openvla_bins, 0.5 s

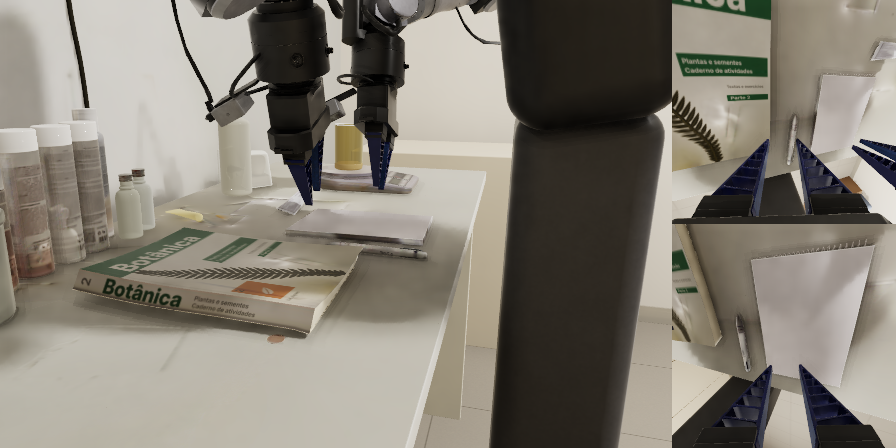R 68 -67 889, -8 100 -5, 28 8 96, 37. L -33 -43 734, 6 86 51, 22 -51 83, 38. Camera 244, 0 -97 -26

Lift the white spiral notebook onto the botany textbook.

130 118 168 117 126 133 94 152 125 165 146 134 126 94
